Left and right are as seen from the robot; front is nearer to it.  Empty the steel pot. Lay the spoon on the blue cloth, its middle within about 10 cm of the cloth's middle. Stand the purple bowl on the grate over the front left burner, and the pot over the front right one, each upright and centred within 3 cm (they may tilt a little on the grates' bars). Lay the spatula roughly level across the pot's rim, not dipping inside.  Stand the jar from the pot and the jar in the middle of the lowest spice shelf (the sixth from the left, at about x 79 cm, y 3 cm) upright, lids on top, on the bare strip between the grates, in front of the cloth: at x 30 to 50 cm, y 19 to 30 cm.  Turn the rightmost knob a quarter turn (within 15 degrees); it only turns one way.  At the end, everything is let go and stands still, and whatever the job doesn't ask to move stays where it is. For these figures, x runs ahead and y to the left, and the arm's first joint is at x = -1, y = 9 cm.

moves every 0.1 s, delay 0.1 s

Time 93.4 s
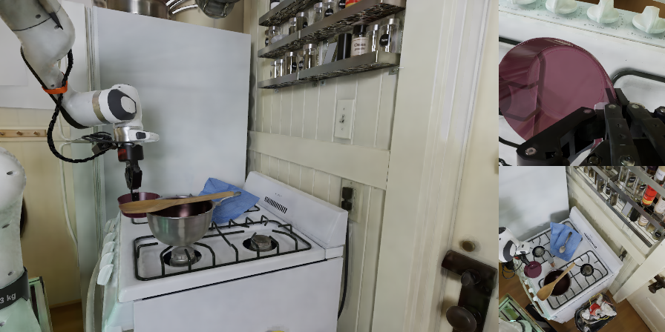C510 R416564456513598482444522580003e382442365

R501493494
R501493497
R501495499
R501498500
hold
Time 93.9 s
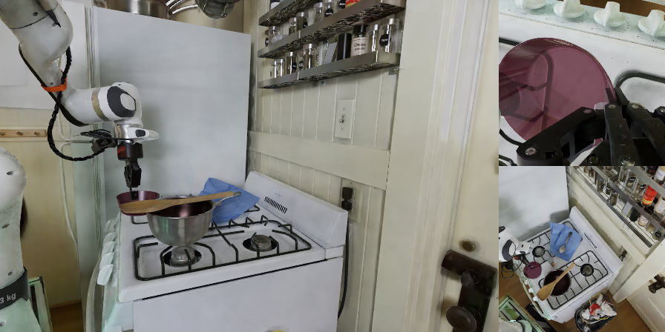C510 R416562454513597480444524580003e382442364

hold
hold
R502501511
R503502522
R504502535500501500497
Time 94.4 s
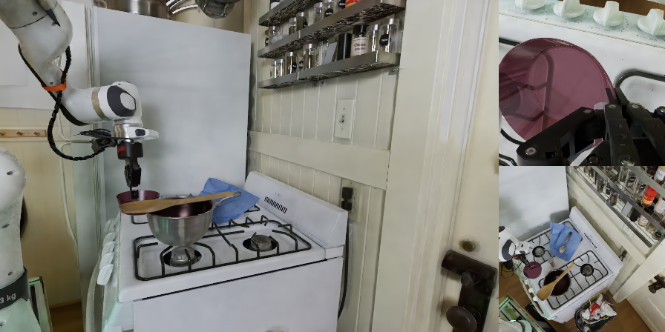C510 R416562454513597480445524580003e381442364

R506504543
R507506548499501500497
R507507550499502500497
R508507552
R508507552
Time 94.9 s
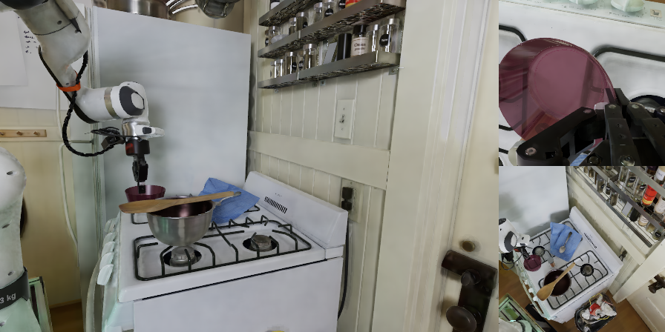C510 R417561469513598482447522582003e388444374

R507507552499501500497
R506507552
R506507553499501499497
R505507553499501499497
R505507552
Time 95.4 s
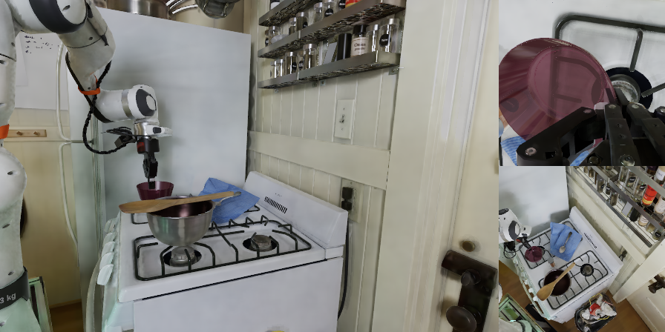C510 R419561484512598482449522583003e396447386

R504508548499501500497
R504508538
R504512531
R504515525
R504516521499500498497
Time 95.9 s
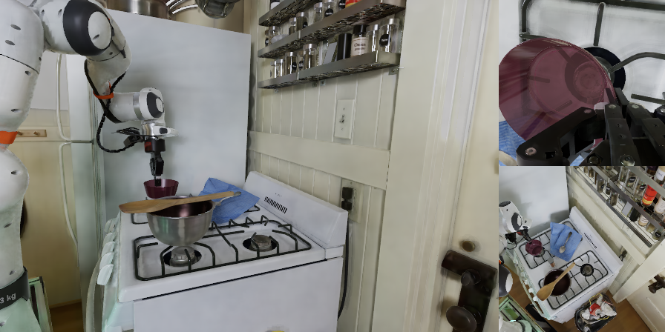C510 R420562498511598482450522584003e403454398

R503513515
R502513511
R502512508
R502513506
R502513505
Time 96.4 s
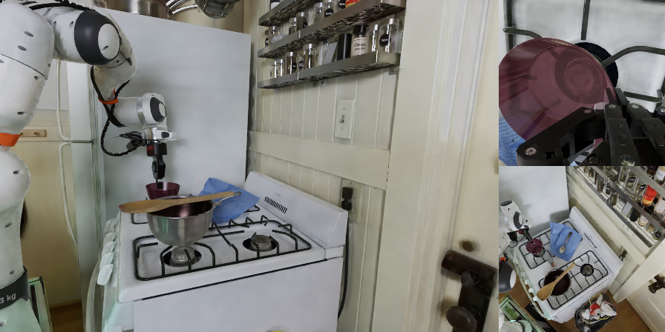C510 R420566502511597481451522584003e405457403

R502513506
R502513506
R502511507
R502509507
R502507508502499499519
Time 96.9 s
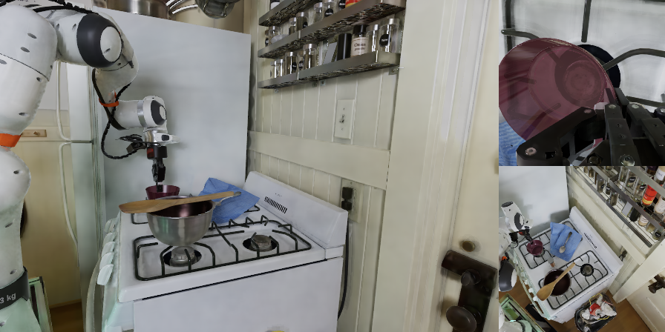C510 R420569501511597479451524584003e405458404

R502506508502499499519
R502506508502499499517
R501506508502499499509
R501506507
R500505506
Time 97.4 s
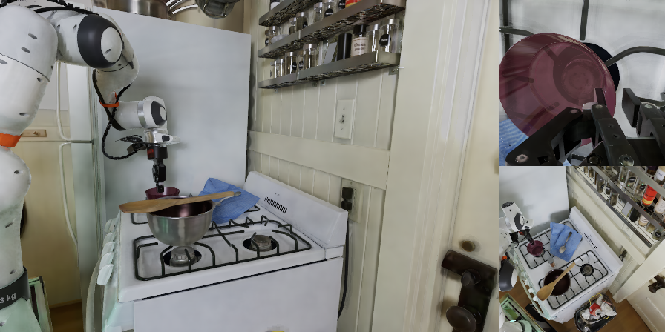C510 R421569502512597480451523584022e405458404

R500503503
R501501502
hold
hold
hold
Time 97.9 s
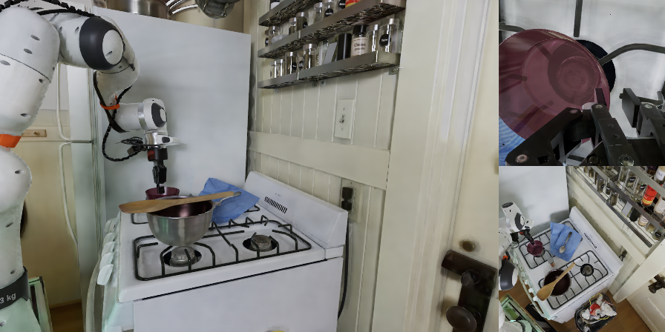C510 R421571503512597481451523584023e405459405

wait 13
R498490500
R497481502
R496462503
R495446502
R502431498500500499500
R508424494501499499500
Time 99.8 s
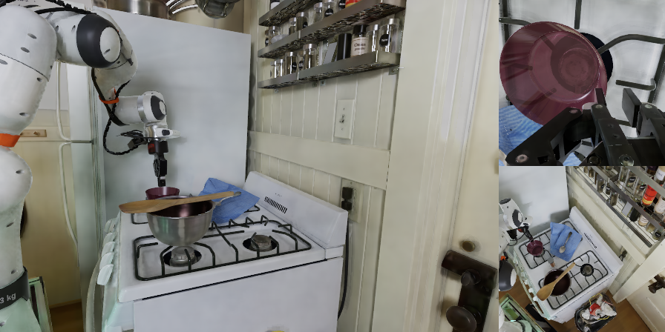C510 R421562505514597482452523585023e404457403

R523427486503499497500
R536433481505498495500
R546440476506498494510
R552444472506498493510
R553447470507498492508
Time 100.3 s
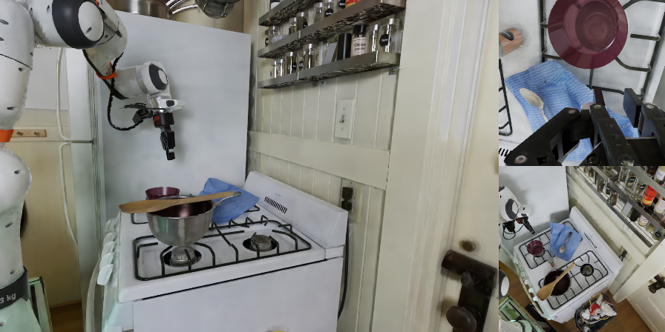C510 R433536504522597489454520586029e400451393

R553448470507498490500
R553448472508497489507
R553449473508497489506
R553449474508497489506
R553450474508497489500
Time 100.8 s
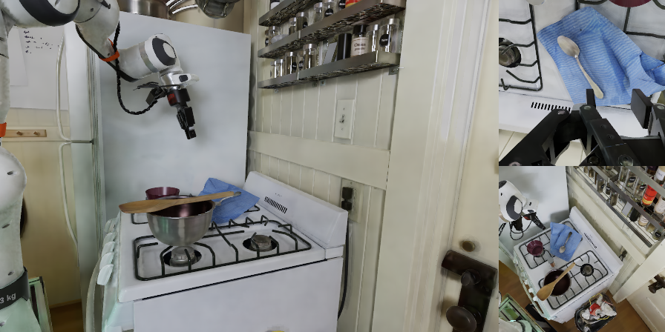C510 R454514496534594499457517589040e397446382

R553450475508496489507
R553450476508496489507
R553450476508496489500
R553450477508497489500
R552450477507497489506
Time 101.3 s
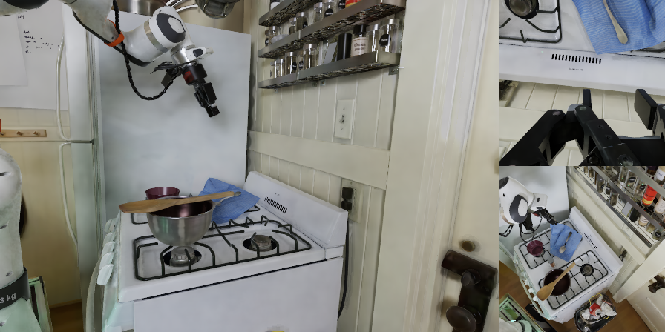C510 R475494488546588510459512590046e394443373

R553449478507497489506
R553447480507497489500
R555446481507497489500
R556445482507497488506
R556445482507497488506
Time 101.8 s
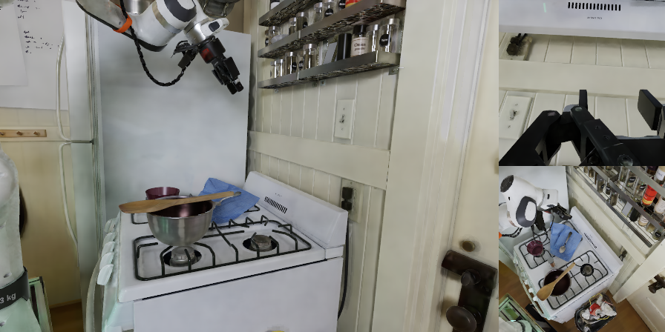C510 R495474480557580519460507591053e393443368

R556445483507497488500
R556445483507497488500
R557445484507497489506
R558446486507497489506
R559446489508497490500
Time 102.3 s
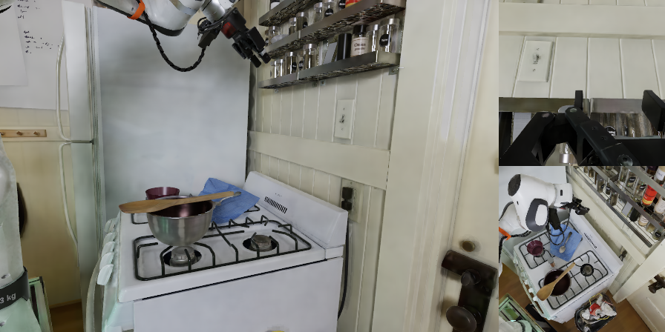C510 R515453472569567528460503592062e395443367

R561446490508497490500
R545462496505497493500
R529478502503497495500
R515491507501497498500
R508496508500497499500
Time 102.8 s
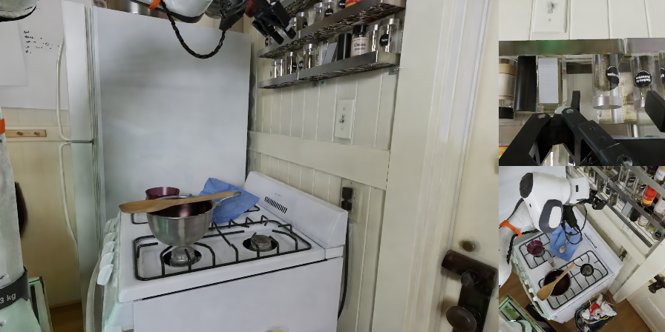C510 R531439467575558533460500592065e401444369

R506497506
R505497505
R505498504
R504499503
R503500502
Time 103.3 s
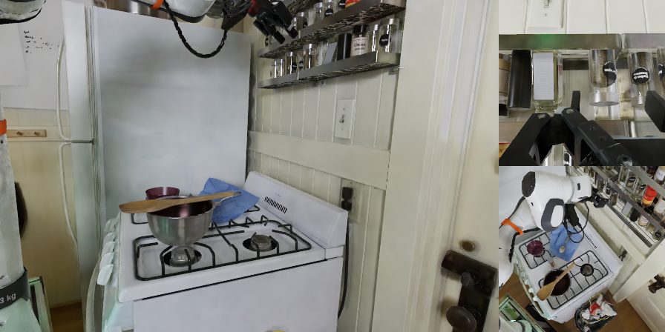C510 R532438469574558534458500591065e402444371

R501500501
hold
hold
hold
hold
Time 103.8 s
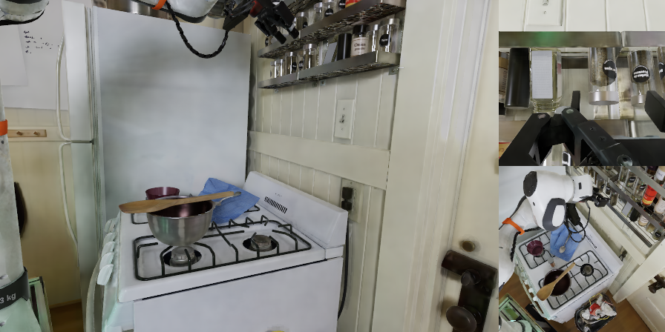C510 R533438469574558534458500591065e404444372

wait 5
R507507503
R516513507
R526521512
R535526517
R538525519
R538522519
R533517517
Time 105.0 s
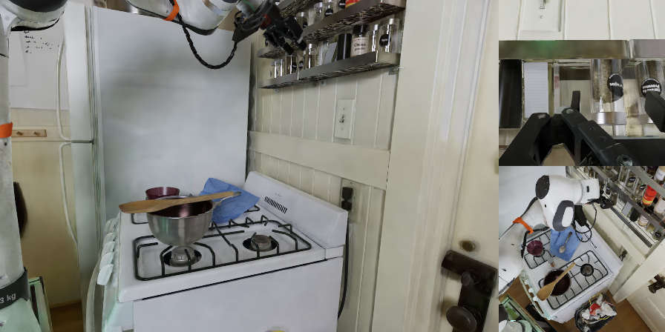C510 R541446473574558534458500591065e408446375

R528513515
R522508512
R517504510
R512500507
R507498505
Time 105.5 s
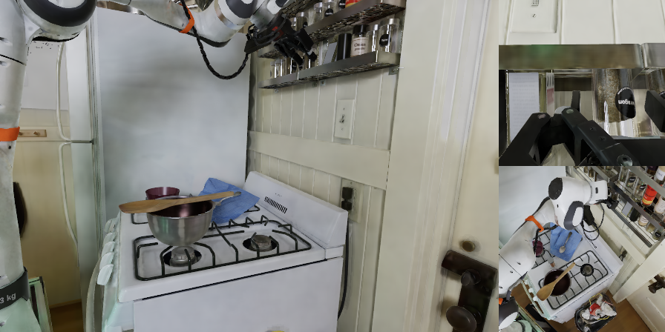C510 R549452476574558534458500591065e415449380

R505497504
R503498503
R503499503
R503499503
R503500503500500499460
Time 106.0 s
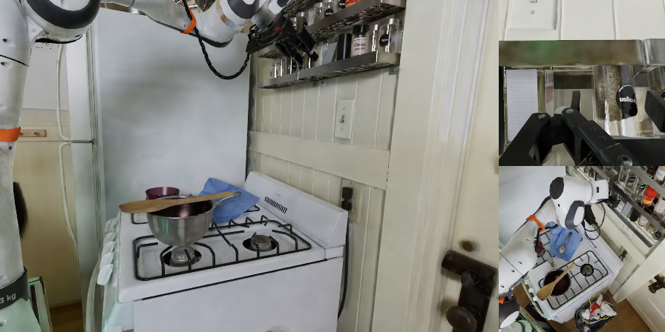C510 R550451477574558534458500591065e416450381

R502500503500500499460
R500500503500500499460
R499500502500500500460
R498499501500500500460
R499499499500500500460
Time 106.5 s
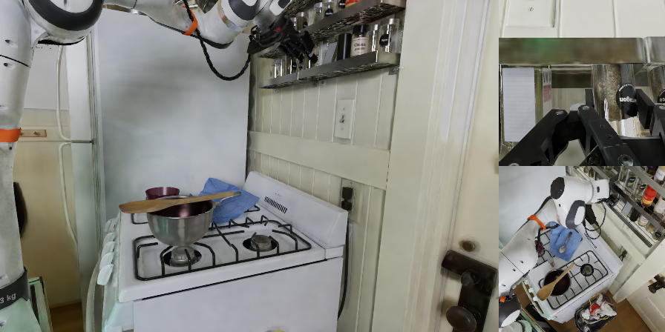C510 R551452478574557535458500591042e417451382

R499499499500500500460
R499499499500500500460
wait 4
R499496499501500498490
R499493499502500496490
R498491498503500494490
R497492497504501492490
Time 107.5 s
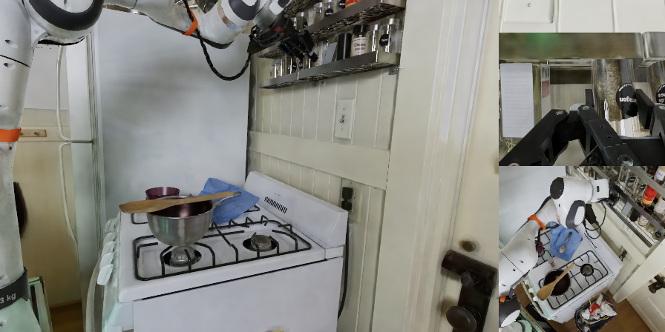C510 R551450479575555536457500590042e417451382

R495494495504501490490
R493497494505502490490
R491498494504501491490
R489498493504501493490
R490497493503501496490
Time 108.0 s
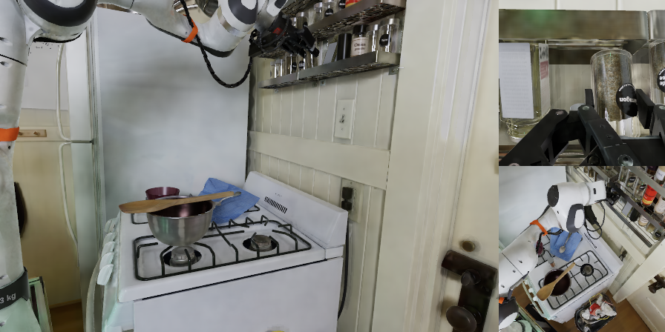C510 R552446479581544538457501590042e415450380

R490496493
R491497494
R492496495
R492496495
R490496494
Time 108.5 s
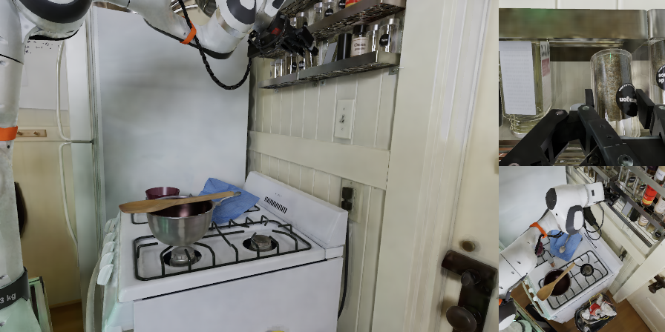C510 R551445478582542539457501590042e414449379

R487496493
R484497492
R480498490
R477499488
R474501486
R471502484
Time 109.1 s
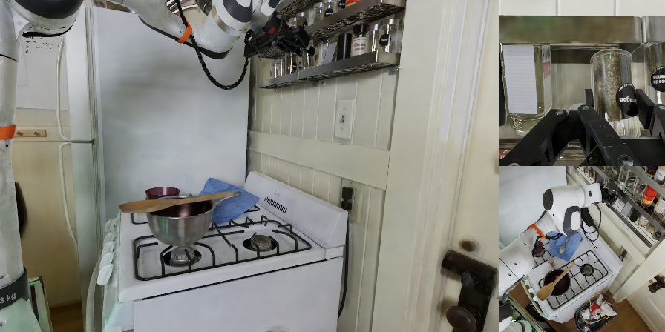C510 R549446478582542538457501590042e412448377

R469504483
R468505484501501501490
R470506485
R473505487500500502490
R476506488
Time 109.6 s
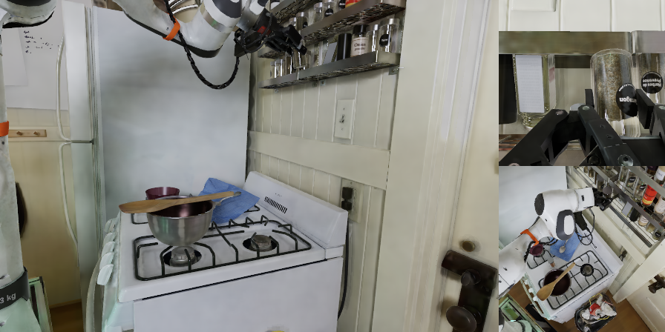C510 R541446474582542538457501590042e405445372

R479507489500501503490
R481508490499501503490
R482509490499501503490
R482509490499501504490
R484509491499501504490
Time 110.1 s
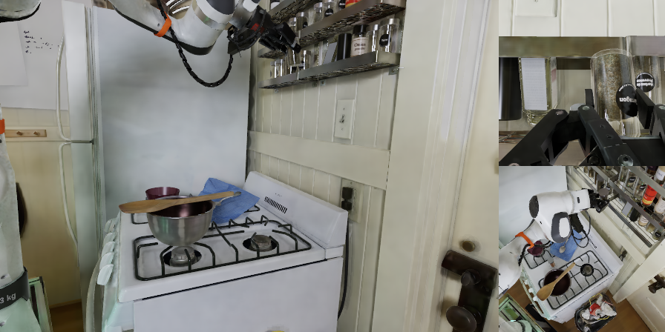C510 R536446472582543539457500590042e401444369

R486508492499501503490
R488508494499501503490
R490508495499501503490
R491508495
R492507496
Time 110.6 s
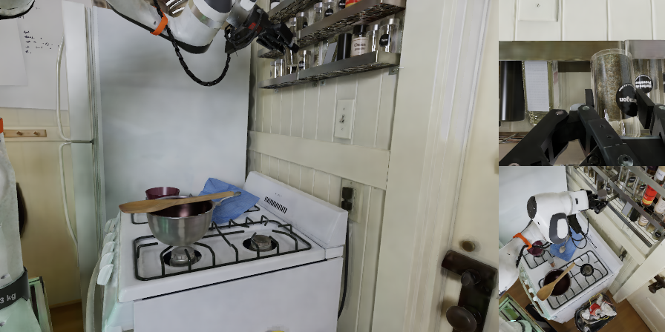C510 R535446471581544539457500590042e400443367

R492506496
R494504498
R496502499
hold
hold
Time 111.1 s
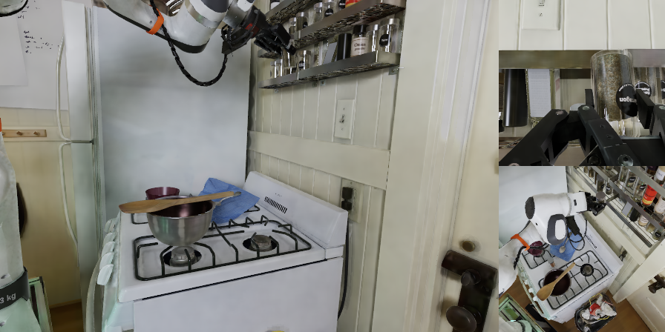C510 R533448469581546538458500591042e398443366

hold
R502500501
R502499500
R502499500
R502499500
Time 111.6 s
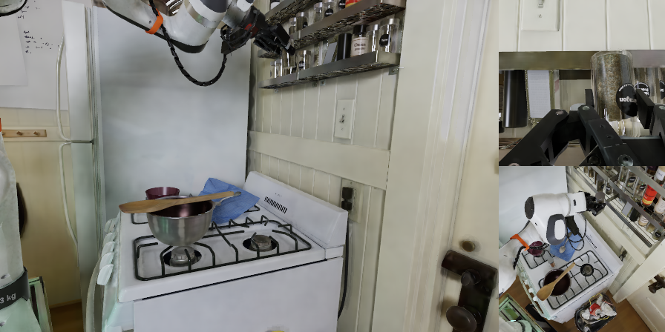C510 R532448469580546538458500591042e398443366

R502499500
R502499500
R502499500
R493509498500502500490
R483519496500503500490
R473529494499504500490
R466534490499504500490
R464533488499504500490
R462533485499505500490
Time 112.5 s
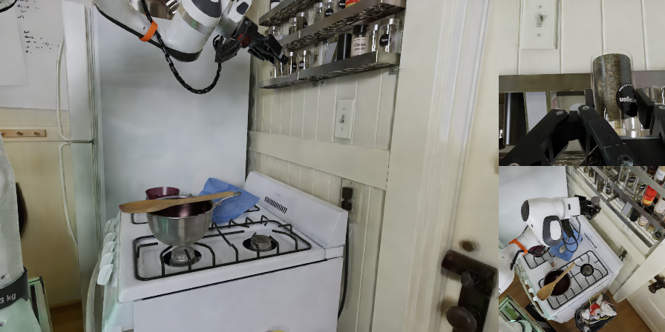C510 R527456470581547535461499592042e395442364

R461534484499505500490
R462533484499505500490
R462534484499505500490
R463534483499505500490
R465533484499505500490
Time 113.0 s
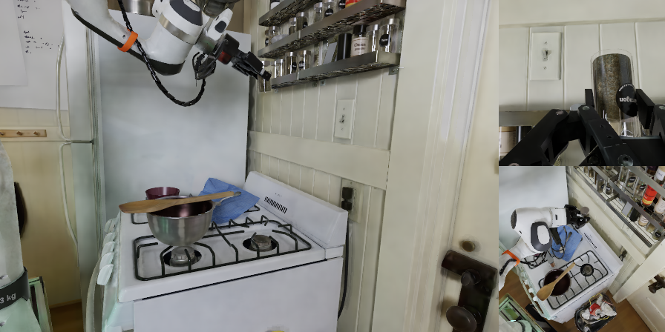C510 R514468467582549530467498594042e387442359

R464533484499505500490
R464533484499505499490
R465532484499504499490
R465532484499505499490
R465532484499505499490
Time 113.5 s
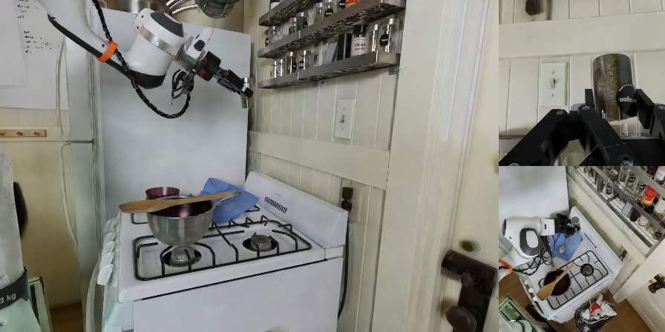C510 R503480465583550525472498596042e380442355

R466530484499505499490
R466531485499505499490
R466531484499505499490
R468530485499504499490
R467530485500504498490
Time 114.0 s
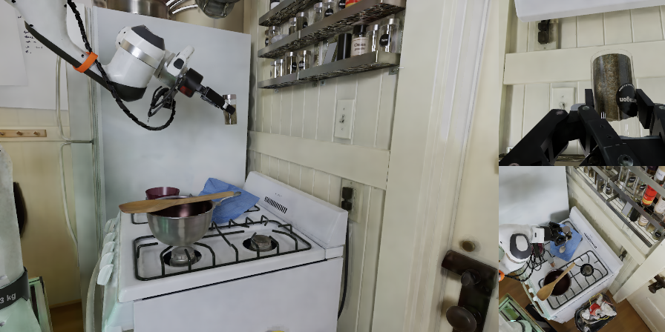C510 R490493462583552519478499598042e373443352

R467530485500504498490
R468529486500504498490
R467529486499504499490
R467529487499504499490
R467529488500504499490
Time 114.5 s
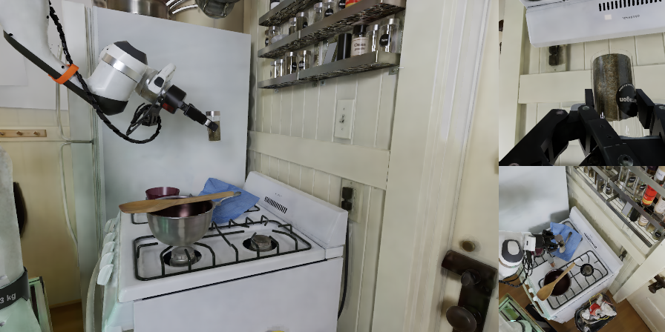C510 R477507458583553514484499599042e367445349

R465530489500504499490
R464531489500505500490
R464530489500505500490
R464531489500504501490
R464531489500504501490
